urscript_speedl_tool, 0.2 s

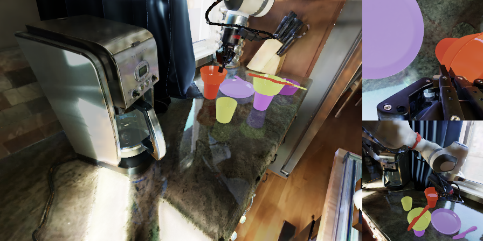R 189 305 785, -18 97 -16, -72 -24 -65, 3. Camera 428, 1 61 79, 100 -1 0

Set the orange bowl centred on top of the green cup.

speedl(in_tool([0.000, 0.000, 0.000, 0.00, 0.00, 0.00]), a=5)
rq_move(255)
